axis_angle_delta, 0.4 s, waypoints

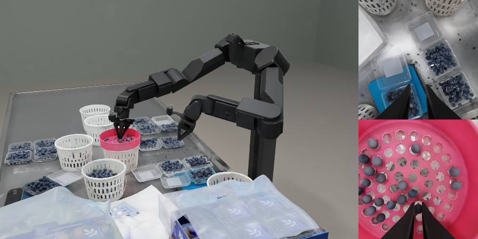R 664 -30 145, 24 24 -94, 70 -71 0, 10. L 452 221 209, 38 -17 -91, -43 -90 -2, 22. Camera 997 1681 858, -33 -88 -34, -94 35 0

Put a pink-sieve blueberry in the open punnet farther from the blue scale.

right position: -0.3 -0.3 0.4; rotation: 0.88 0.47 -0.11 0.3; gripper: 1.1
left position: 4.3 -5.1 -0.3; rotation: 0.10 0.45 -0.89 3.1; gripper: 2.2
